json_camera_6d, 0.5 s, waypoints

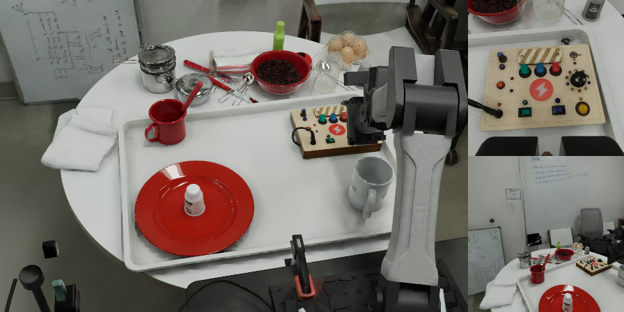R 271 -30 1209, -8 1 100, 100 -5 8, 0. Camera 947, 0 -69 -73
{"arm": {"position": [0.271, -0.030, 1.209], "rotation": [-0.050, -0.999, 0.011, 0.995, -0.049, 0.083], "gripper": 0.000}}

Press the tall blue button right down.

{"arm": {"position": [0.276, -0.051, 1.196], "rotation": [-0.072, -0.996, -0.054, 0.994, -0.076, 0.081], "gripper": 0.000}}
